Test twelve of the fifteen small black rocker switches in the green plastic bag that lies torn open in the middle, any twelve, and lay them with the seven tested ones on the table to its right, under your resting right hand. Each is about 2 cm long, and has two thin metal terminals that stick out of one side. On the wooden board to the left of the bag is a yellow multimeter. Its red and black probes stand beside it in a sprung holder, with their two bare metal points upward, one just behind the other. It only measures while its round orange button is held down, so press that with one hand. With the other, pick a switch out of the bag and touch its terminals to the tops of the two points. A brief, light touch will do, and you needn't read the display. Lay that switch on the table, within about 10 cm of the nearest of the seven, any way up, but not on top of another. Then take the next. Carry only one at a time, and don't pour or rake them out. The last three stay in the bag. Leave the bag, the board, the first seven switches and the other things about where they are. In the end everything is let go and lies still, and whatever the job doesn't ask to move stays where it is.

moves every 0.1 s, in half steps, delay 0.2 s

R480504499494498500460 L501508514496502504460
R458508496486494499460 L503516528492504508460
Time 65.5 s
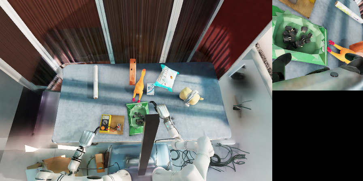C563 R527792358426563525484448584105e598742283 L430789308549581532515456588104e390716241

R418510492468486498460 L503528556479508519460
R394514490454482498467 L502540574469512526460
R386512490450478499480 L504540576466512528460
R394514490450480497500 L502542568467510526476
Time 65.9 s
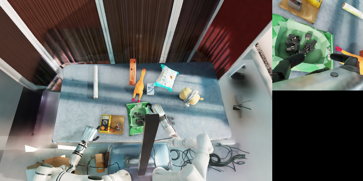C563 R516795357426567510478462590041e595738287 L430794316543588521522467592038e391712248

R418516494460484496500 L504544544477508519491
R434518495468486498500 L501544528487506513500
R464524498478492499500 L502538508492502506500
R476522497488494499500 L502526504
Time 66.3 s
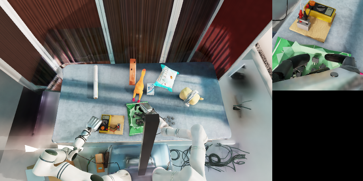C563 R497798355428566479466492594029e586729298 L431802327529596502532489594000e395704262

R490514495494498500500 L500514500
R494502498 L500506498
hold
hold
